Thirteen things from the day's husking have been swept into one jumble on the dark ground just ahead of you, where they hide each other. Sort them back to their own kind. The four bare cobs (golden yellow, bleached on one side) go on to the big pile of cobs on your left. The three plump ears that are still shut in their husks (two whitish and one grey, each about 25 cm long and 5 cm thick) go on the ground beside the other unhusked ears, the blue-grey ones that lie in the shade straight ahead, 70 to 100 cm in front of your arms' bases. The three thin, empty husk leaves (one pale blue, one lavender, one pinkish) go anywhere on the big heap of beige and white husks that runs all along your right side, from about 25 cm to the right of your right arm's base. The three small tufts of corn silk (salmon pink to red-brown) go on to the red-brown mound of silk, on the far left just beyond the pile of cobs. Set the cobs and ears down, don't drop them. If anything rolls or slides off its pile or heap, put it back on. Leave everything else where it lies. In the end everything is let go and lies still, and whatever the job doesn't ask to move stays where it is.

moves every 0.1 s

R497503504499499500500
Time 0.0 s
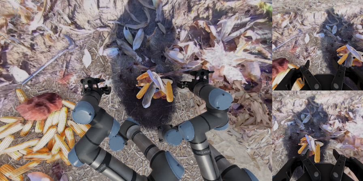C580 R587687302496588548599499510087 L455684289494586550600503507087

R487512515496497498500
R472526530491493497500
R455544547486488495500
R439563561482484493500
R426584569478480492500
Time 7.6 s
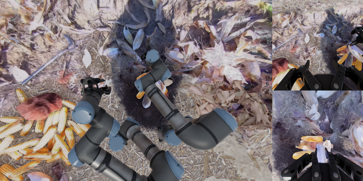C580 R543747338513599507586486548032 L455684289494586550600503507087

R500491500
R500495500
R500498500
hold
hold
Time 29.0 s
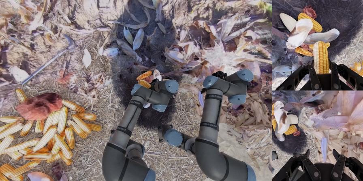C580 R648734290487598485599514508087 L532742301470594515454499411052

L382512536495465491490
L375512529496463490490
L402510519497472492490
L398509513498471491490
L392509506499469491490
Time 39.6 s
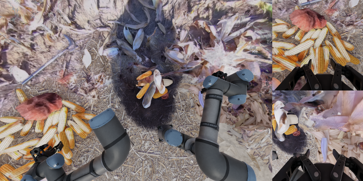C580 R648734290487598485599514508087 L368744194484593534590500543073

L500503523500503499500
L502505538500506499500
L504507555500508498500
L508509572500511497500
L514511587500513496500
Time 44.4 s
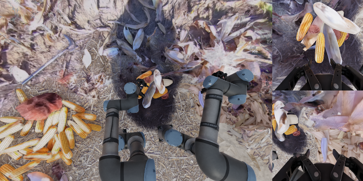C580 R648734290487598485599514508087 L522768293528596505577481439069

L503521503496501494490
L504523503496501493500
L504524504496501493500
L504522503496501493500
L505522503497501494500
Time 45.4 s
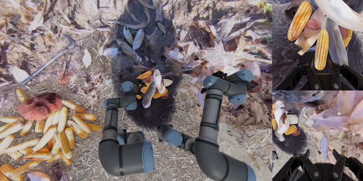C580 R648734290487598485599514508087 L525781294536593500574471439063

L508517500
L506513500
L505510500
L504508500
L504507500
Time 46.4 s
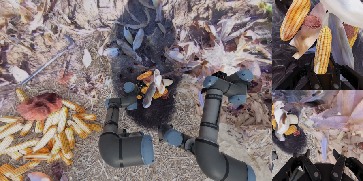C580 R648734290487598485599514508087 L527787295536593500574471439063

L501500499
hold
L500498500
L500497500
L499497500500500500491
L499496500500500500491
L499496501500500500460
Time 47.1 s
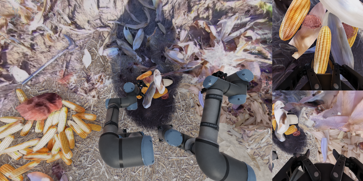C580 R648734290487598485599514508087 L527786294536593500574471439059

L499497501500501500460
L500498501500501500460
L500498501500500500460
L500499501500500500460
L500499501500500500460
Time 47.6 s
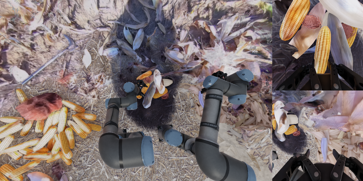C580 R648734290487598485599514508087 L527786294536593500574471439048

L500499501500500500460
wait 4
L498495499
L496489499
L495484498
L493480498
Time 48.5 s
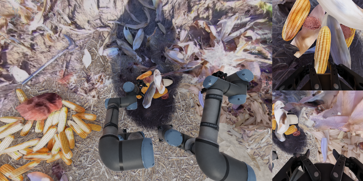C580 R648734290487598485599514508087 L526783294536593499574471439048

L493478497
L492477497
L492477497
L493480498
L495480498
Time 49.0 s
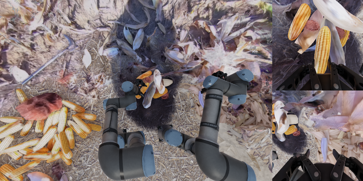C580 R648734290487598485599514508087 L524777293536593499574471439048

L497479499
L499478499
L499477500
L500476500
L500475500
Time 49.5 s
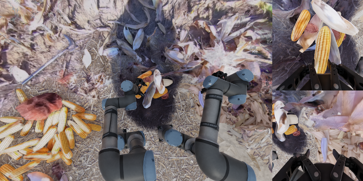C580 R648734290487598485599514508087 L524770293536593499574471439048

L500479500
L500479500
L500479500
L500477500
L500476500
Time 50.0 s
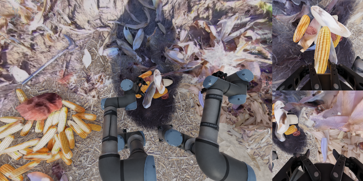C580 R648734290487598485599514508087 L524764293536593500574471439048

L500476500
L500475500
L500479500
L500479500
L500479500
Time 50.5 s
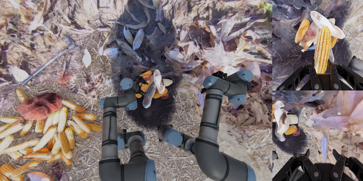C580 R648734290487598485599514508087 L524757293536593500574471439048

L500478500
L500476500
L500476500
L500475500
L500479499
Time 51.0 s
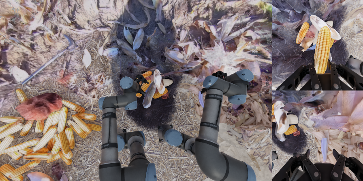C580 R648734290487598485599514508087 L524750293536593500574471439048

L500479499
L500478499
L500477500
L499476500
L499476500
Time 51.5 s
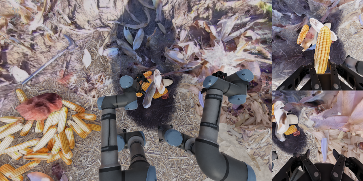C580 R648734290487598485599514508087 L524743293536593499574471439048

L499475500
L500479500
L500485500
L500491500
L500495500
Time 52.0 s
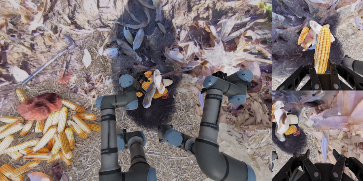C580 R648734290487598485599514508087 L524737293536593500574471439048

L500498500
hold
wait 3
L496501501500499500490
L484502505500496501490
L464504509499491503490
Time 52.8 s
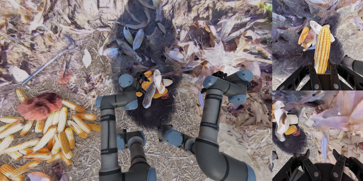C580 R648734290487598485599514508087 L523737293536593500574471440048

L440506513497485505490
L415508515495479507490
L391509512493473508490
L369510506492467509490
L393508502493473507490
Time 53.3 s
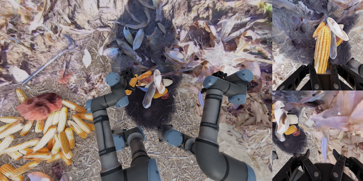C580 R648734290487598485599514508087 L497739297529596503588474460048

L381508492492470508490
L371508479490466508490
L395507479492473507490
L381507465490468507490
L373506448488465507490
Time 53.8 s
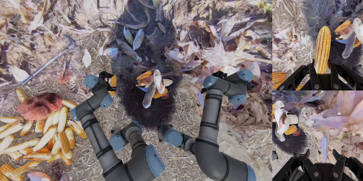C580 R648734290487598485599514508087 L462741292521598502597480491048

L398505455490471505490
L389504438488467505490
L388504421487464505490
L412503433489471504490
L410502417488467503490
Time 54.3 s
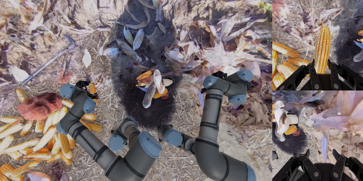C580 R648734290487598485599514508087 L428743274515599496595486527048

L414502404487466502490
L434501421489472501490
L437500410488470501490
L444499403488470500490
L449499396488469500490
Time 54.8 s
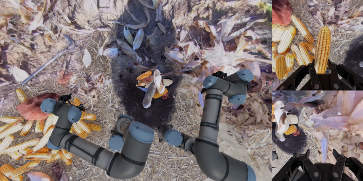C580 R648734290487598485599514508087 L407743248516598489582493556048

L457498395488470499490
L467498403489472499490
L478498419491477498490
L486498440493483499490
L492499461496489499490
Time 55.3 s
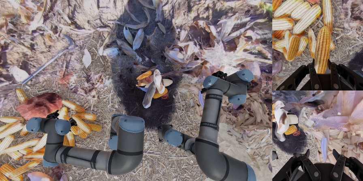C580 R648734290487598485599514508087 L398742221521596484565499576048

L496500477498494499490
L498500488499497500490
L499500494
L500500497
hold
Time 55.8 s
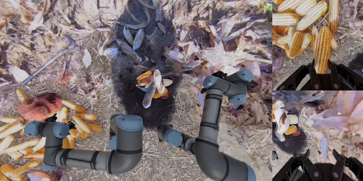C580 R648734290487598485599514508087 L397742217521596483562500579048

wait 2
L500507500
L500513500
L500518501
L500522501
L500524501
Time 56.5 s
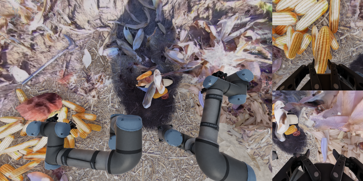C580 R648734290487598485599514508087 L397746217521596483561500579048

L500520501
L500520501
L500521501
L500522501
L500524501
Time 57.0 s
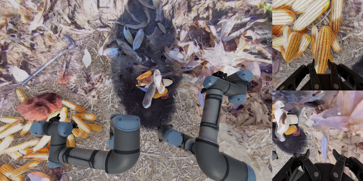C580 R648734290487598485599514508087 L397752217521596483561500579048

L500525501
L500520501
L500520501
L500521501
L500522501
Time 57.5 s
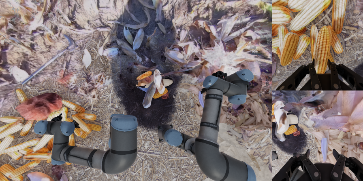C580 R648734290487598485599514508087 L397758217521596483561500579048

L500524501
L501525501
L501521501
L501518500
L500515500
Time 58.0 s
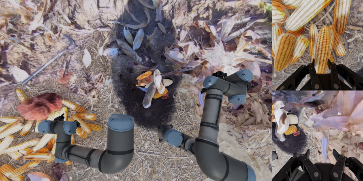C580 R648734290487598485599514508087 L397765217521596483561500579048

L500513500
L500513501
L500510501500500499522
L500507501500500499522
L501505501500500499522
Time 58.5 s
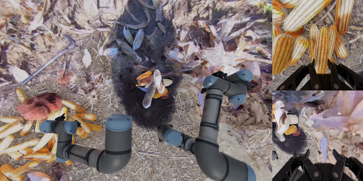C580 R648734290487598485599514508087 L396768217521596483562500579050

L500500500500500500522
L500500500500500500517
hold
hold
hold
L499494501500500500505
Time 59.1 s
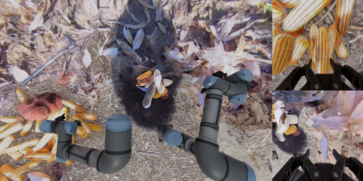C580 R648734290487598485599514508087 L397768217521596483561500579070

L497488502500500500505
L496483503500500500505
L495479504500500500505
L495477505
L495477505
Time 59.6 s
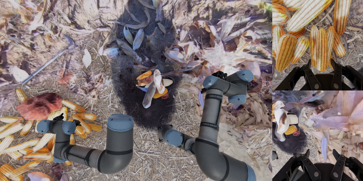C580 R648734290487598485599514508087 L396763217521596483562500579075

L497477504
L498476502
L500476501
L501475499
L502475499
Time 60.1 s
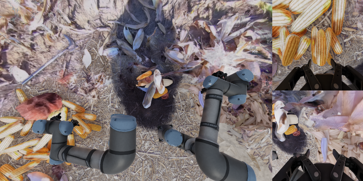C580 R648734290487598485599514508087 L395756218521596483562500579075

L503475498
L503475498
L503475498
L503475498
L503475498
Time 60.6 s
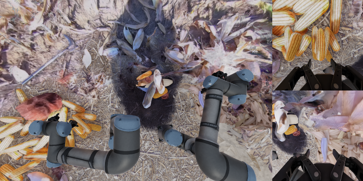C580 R648734290487598485599514508087 L396749217521596483561500579075

L502481498
L501487499
L500492499
L500496500
L500498500
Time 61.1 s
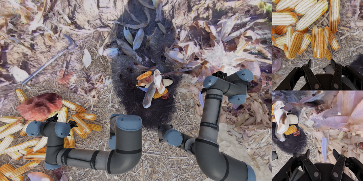C580 R648734290487598485599514508087 L397745217521596483561500579075

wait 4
L499500503
L498500509500501501500
L497500520500502502500
L497500535500503503500
L497500551500504504500
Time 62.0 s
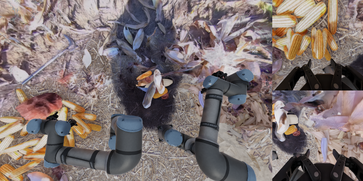C580 R648734290487598485599514508087 L396745221520596482563501578075

L500500567500505505500
L504501582500507506500
L511501597500508507500
L521502610501509507500
L533502622502510508500
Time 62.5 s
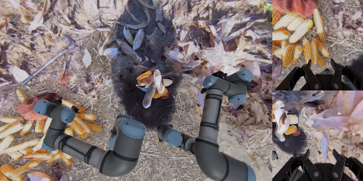C580 R648734290487598485599514508087 L398745246512597481568506573075

L530502596502508506500
L542502602502508506500
L557503608503509506500
L576504620504510506500
L566503596504508504500
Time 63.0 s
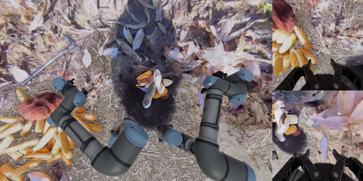C580 R648734290487598485599514508087 L411745278504598483574509567075

L582504599505508504500
L599505599505509504500
L583504578504507503500
L603505581505508502500
L621506578505509502500
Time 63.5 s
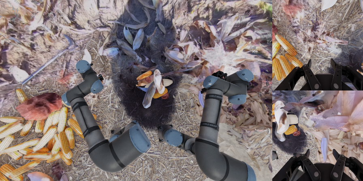C580 R648734290487598485599514508087 L437746306499599487579509561075

L600505561505507501500
L619506559505508501500
L633507553505508500500
L609506540504507500500
L624507535504507499500
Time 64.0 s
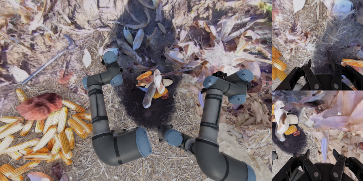C580 R648734290487598485599514508087 L472748324497600493584507554075

L633508527505508499500
L607506518504506499500
L617507512504506499500
L620507504503506498500
L625507498503507498500
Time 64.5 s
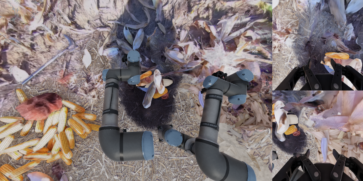C580 R648734290487598485599514508087 L507749330498600497587504549075

L623508492503507498500
L611507488503506498500
L591506487502505498500
L567505488501503498500
L543504492
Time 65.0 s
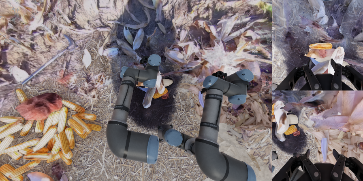C580 R648734290487598485599514508087 L537751327499600500590501543075

L525503495
L513502497
L507501499
L504501499
L502501500
